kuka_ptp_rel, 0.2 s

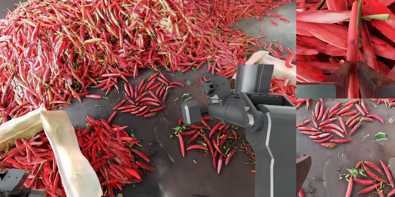R joints -32 80 109 -80 -17 -16, 287 -262 365, 67 -8 -74, -16 -99 -4, 86. L joints 38 112 106 -71 5 72, 342 391 159, 23 7 -97, -54 -82 -18, 7. Camera 149 1 753, 50 -26 -83, -46 -89 0

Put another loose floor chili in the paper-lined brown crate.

L: PTP_REL {A1 0.01, A2 0.10, A3 0.26, A4 -0.22, A5 0.09, A6 -0.20}
L: GRIP(9.8)
